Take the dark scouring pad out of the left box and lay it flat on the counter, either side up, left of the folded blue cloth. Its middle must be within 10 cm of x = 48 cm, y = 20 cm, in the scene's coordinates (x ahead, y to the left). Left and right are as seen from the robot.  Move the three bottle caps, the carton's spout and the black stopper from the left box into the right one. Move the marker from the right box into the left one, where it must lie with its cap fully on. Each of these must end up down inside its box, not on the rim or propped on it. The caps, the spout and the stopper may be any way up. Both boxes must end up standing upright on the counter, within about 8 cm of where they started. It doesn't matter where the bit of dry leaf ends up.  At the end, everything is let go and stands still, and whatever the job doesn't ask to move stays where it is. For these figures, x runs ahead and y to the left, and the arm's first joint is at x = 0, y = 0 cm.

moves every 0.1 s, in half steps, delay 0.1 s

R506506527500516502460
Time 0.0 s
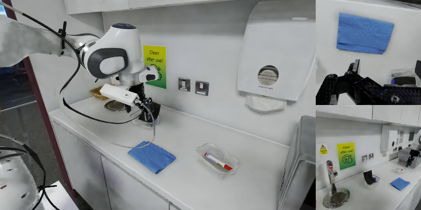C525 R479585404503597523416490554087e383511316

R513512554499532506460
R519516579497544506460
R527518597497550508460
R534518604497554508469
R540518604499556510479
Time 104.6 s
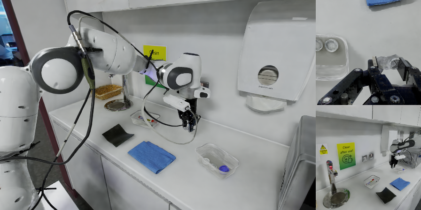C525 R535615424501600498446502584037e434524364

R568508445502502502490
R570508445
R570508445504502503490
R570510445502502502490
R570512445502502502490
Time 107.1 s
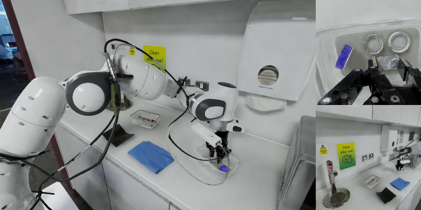C525 R561638398498600497457502590037e452539364

R505512507505496497512
R505512507505496497506
R503510505504496499500
R502508502
R502504502
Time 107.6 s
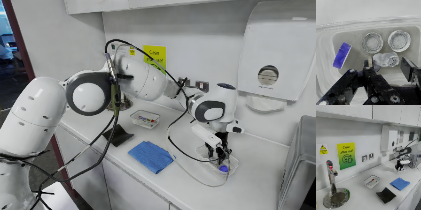C525 R561639399499600499455501589049e452539364

hold
hold
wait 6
R502464500
R502430500
R496400501498508500500
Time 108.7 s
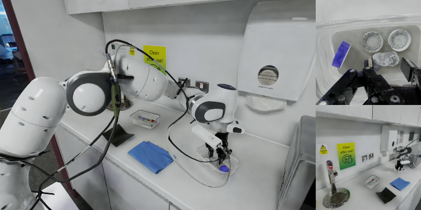C525 R562638399500600500455500589049e452539364

R484380502496518501500
R466390513494528503470
R450406525489534505470
R436438542487536504473
R429462549485536504482
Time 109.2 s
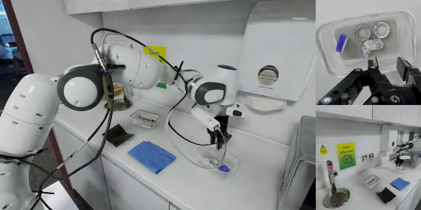C525 R561622403501600502463499593037e449535363

R427480548483534504492
R423492544483532504500
R422496540484530502500
R422496536486530502500
R420494535486530502500
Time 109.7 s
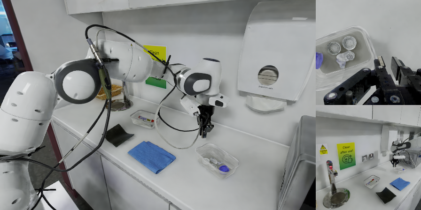C525 R549619419499600499482501598019e443533368

R423492534486528502500
R423492534486528502500
R423492534484528502500
R423492534484530500500
R422494536484530500500
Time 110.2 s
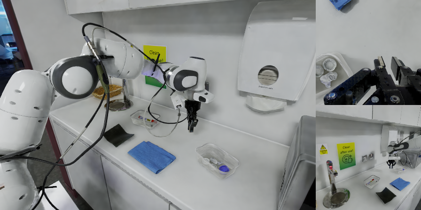C525 R538620432497600497497503600019e438532372

R422494536484530500500
R425494534484530500500
R427492532484530500500
R429492533484530500500
R431492535484528500500
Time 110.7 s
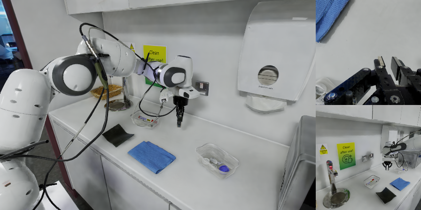C525 R525621445495600494512506599019e434532376

R432492537484528500500
R434492539484528500500
R437492544486530498500
R439496546486530498500
R441498550486530498500
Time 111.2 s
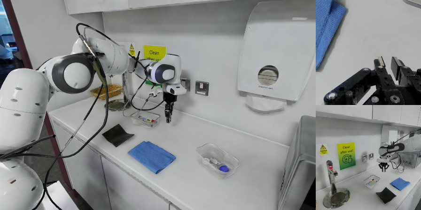C525 R512621456493599492527509596019e430532380

R440502552486530500500
R442502555486530500500
R446502553486528500500
R451502548488526500500
R458500541490522501500
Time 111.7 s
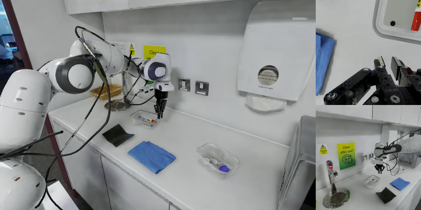C525 R502621466492599489540513591019e428535385

R472498524492518501500
R477496517492516501500
R480496513492516503500
R478496513492514503500
R478498513492512501500
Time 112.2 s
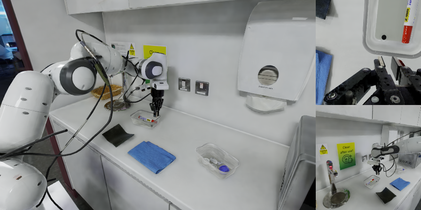C525 R497622473491599488548514587019e427538388

R478498513492512501500
R478498511492512501500
R478496511492512501500
R481496509492512501500
R483496504494510501500
